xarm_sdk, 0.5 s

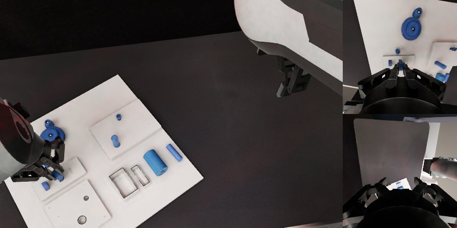R 339 -252 316, 2 -1 -100, -100 -3 -2, 85. L 352 196 53, -5 -21 -98, 43 -89 17, 11. Camera 1 -6 797, 51 -10 -85, -20 -98 0
right.set_servo_cartesian([339.3, -252.1, 315.6, -178.7, -0.7, -88.3])
right.set_gripper_position(849)
left.set_servo_cartesian([352.2, 195.9, 53.3, 170.0, 7.6, 24.3])
left.set_gripper_position(113)

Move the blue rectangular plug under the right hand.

right.set_gripper_position(850)
left.set_servo_cartesian([352.7, 194.3, 52.6, 169.6, 8.0, 23.9])
left.set_gripper_position(2)
